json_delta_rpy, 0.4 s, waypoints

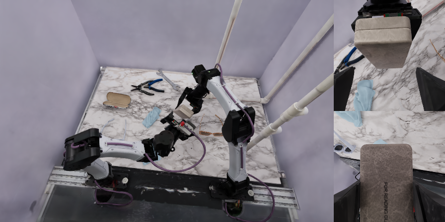R 341 -43 171, -9 45 -89, -39 -84 -38, 67. L 259 -25 216, 91 -41 -3, -38 -81 -43, 88. Camera -158 10 923, 54 3 -84, 9 -100 2

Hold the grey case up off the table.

{"right": {"rotation": {"roll": 0.0, "pitch": -0.1, "yaw": 0.1}, "grip": 0.28}, "left": {"position": {"x": 19.2, "y": -12.6, "z": 0.0}, "rotation": {"roll": -0.3, "pitch": 5.1, "yaw": 1.6}, "grip": 1.00}}
